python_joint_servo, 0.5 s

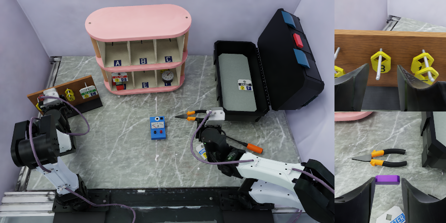R joints 49 62 18 20 46 16, 272 -160 124, 96 2 -27, 3 -100 1, 36. L joints 17 98 19 76 -7 0, 385 445 125, 91 41 -1, 41 -91 0, 39. Camera -185 13 961, 52 -3 -85, -2 -100 2
right.servo_j([0.861, 1.079, 0.307, 0.349, 0.801, 0.280])
right.gripper.move(0.036)
left.servo_j([0.291, 1.708, 0.337, 1.324, -0.121, 0.001])
left.gripper.move(0.039)

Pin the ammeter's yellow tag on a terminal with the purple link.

right.servo_j([0.861, 1.080, 0.307, 0.349, 0.801, 0.280])
right.gripper.move(0.000)
left.servo_j([0.304, 1.732, 0.361, 1.315, -0.106, -0.007])
left.gripper.move(0.040)
